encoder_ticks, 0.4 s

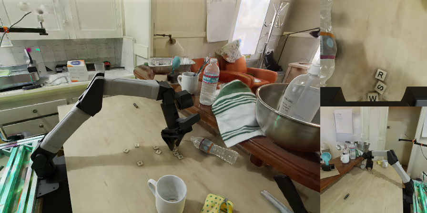R joints -17 135 125 -64 24 57, 469 -177 19, 11 -46 -88, -97 -23 -1, 34. Camera 125 -590 488, 48 74 -47, 85 -53 3
1859,3588,3465,1320,2321,2699,34

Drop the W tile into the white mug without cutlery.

1859,3592,3464,1321,2321,2699,34
